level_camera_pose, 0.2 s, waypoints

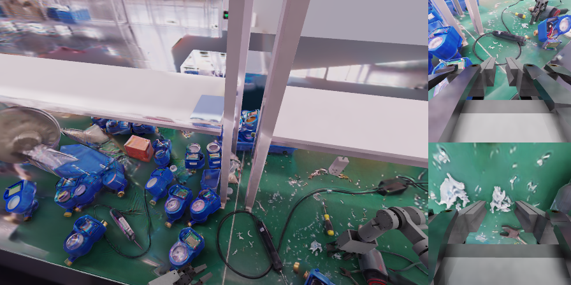R 524 940 272, 0 100 0, 98 0 -20, 51. L -27 778 172, 60 64 47, 62 -1 -78, 17. Base. Camera 954, 0 71 71, 100 -1 0
R631735318500600500598500480051 L493694293560564547562499422017 B500500500

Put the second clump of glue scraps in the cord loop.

R631735318500600500598500480053 L493695293560564547562499422019
